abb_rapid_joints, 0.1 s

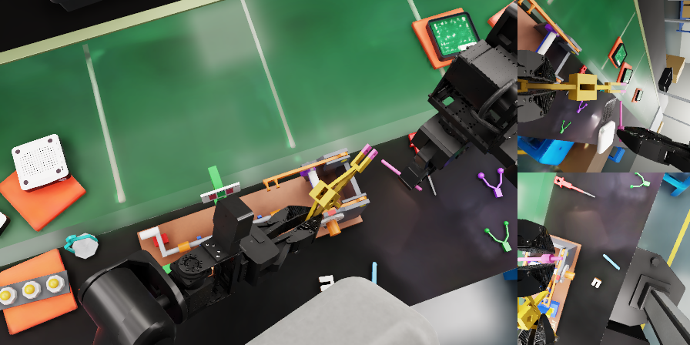R joints -102 -71 97 -109 -14 -73 91, 296 -261 336, -14 15 -98, -32 93 19, 11. L joints -11 26 -27 -139 56 68 -2, 305 -111 262, 22 -87 -43, -87 -38 31, 8. Camera 153 38 1142, 28 -9 -96, -32 -95 0
T_ROB_R: MoveAbsJ [-102.3,-71.3,97.3,-108.8,-14.0,-72.7,90.9], vmax, fine, tool0;
T_ROB_R: g_MoveTo 11.1;
T_ROB_L: MoveAbsJ [-11.2,25.9,-27.5,-139.4,55.9,68.5,-1.7], vmax, fine, tool0;
T_ROB_L: g_MoveTo 8.0;

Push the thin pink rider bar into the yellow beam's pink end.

T_ROB_R: MoveAbsJ [-102.0,-70.3,97.5,-107.8,-13.9,-72.8,90.8], vmax, fine, tool0;
T_ROB_R: g_MoveTo 0.0;
T_ROB_L: g_MoveTo 0.0;
